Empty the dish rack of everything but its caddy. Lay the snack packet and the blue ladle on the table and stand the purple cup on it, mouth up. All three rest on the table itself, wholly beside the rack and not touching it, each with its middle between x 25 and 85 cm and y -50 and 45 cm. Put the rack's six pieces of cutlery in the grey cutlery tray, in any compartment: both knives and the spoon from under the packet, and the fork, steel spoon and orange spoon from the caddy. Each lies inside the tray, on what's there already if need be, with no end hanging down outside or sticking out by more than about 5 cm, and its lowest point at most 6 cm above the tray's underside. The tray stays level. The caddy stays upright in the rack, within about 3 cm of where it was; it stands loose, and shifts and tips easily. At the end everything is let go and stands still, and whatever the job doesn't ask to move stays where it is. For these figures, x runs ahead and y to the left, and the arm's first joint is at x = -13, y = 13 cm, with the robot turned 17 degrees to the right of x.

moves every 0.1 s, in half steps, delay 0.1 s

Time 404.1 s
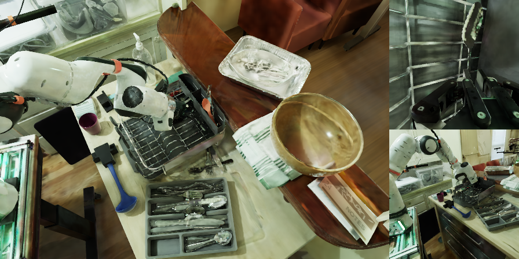C560 R497723395550579536563438546016e383611335

hold
R503508503
R508516509499500502500
R513522511
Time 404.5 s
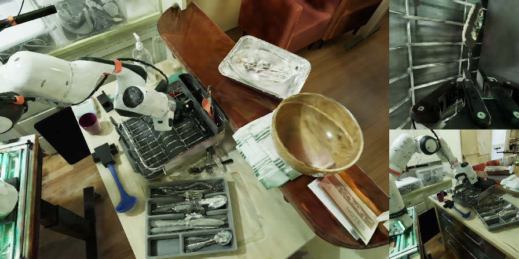C560 R496723395550579536564439546016e383611335

R515526513
R515524513
R511518510
R512516508
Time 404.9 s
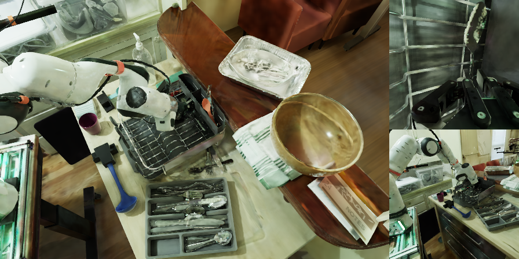C560 R498726396549579536564439546016e383614337

R514516509498500499500
R514516509
R513516511
R510514507
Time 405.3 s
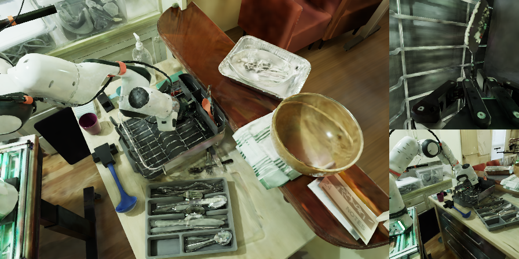C560 R499728397549580536565439547016e384616338

R507512504
R504510501
R503510499
R501508498
